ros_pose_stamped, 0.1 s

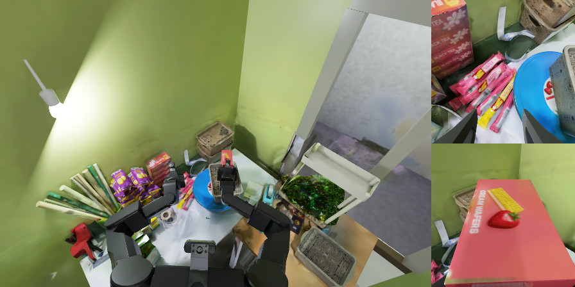R 608 -97 340, 97 0 -26, 0 -100 -1, 51. L 541 172 295, 72 0 -70, 12 -99 12, 43. Camera -108 -43 1290, 68 1 -73, 3 -100 1
right_pose: {position: {x: 0.6084, y: -0.0967, z: 0.3395}, orientation: {x: -0.793, y: 0.001, z: -0.609, w: 0.002}}
right_gripper: {position: 0.0509}
left_pose: {position: {x: 0.5410, y: 0.1716, z: 0.2951}, orientation: {x: 0.918, y: 0.078, z: 0.387, w: 0.032}}
left_gripper: {position: 0.0430}

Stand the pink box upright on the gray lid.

right_pose: {position: {x: 0.6092, y: -0.0992, z: 0.3394}, orientation: {x: -0.797, y: 0.007, z: -0.604, w: 0.004}}
right_gripper: {position: 0.0103}
left_pose: {position: {x: 0.5409, y: 0.1719, z: 0.2951}, orientation: {x: 0.918, y: 0.078, z: 0.387, w: 0.032}}
left_gripper: {position: 0.0439}
